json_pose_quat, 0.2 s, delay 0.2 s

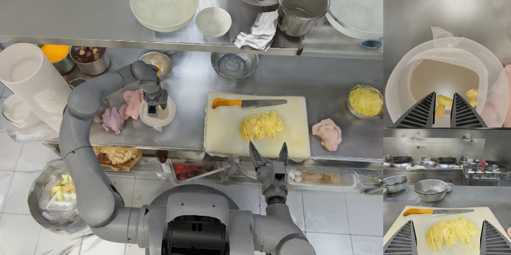R 343 -261 212, 94 0 -35, 0 -100 1, 119. L 570 198 20, 14 0 -99, -1 100 0, 31. Camera -47 6 1294, 38 2 -93, 6 -100 0
{"right": {"position": [0.343, -0.261, 0.212], "rotation": [0.004, 0.823, 0.006, 0.568], "gripper": 0.119}, "left": {"position": [0.570, 0.198, 0.020], "rotation": [0.070, -0.004, 0.998, 0.002], "gripper": 0.031}}

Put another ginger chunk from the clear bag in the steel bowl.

{"left": {"position": [0.570, 0.197, 0.020], "rotation": [0.070, -0.004, 0.998, 0.001], "gripper": 0.027}}
